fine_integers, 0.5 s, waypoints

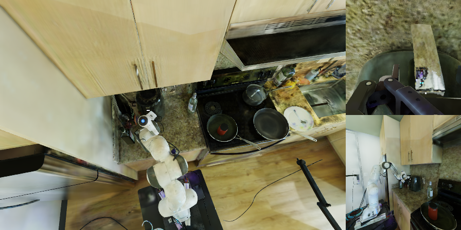R 672 39 130, 36 -10 -93, 27 96 0, 75. Camera 54 12 1446, 42 -13 -90, -31 -95 0
67159,3918,13008,3704,27397,-695,7488

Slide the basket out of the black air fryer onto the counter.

66926,3902,12953,3710,27419,-689,3444
